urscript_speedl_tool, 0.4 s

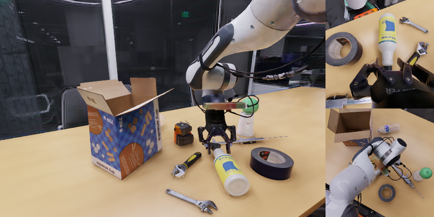R 204 358 570, 2 86 -52, -100 1 -2, 70. Camera 400, -1 30 95, 100 2 0

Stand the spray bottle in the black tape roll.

speedl(in_tool([-0.001, -0.001, 0.017, 0.00, 0.00, 0.00]), a=5)
rq_move(65)
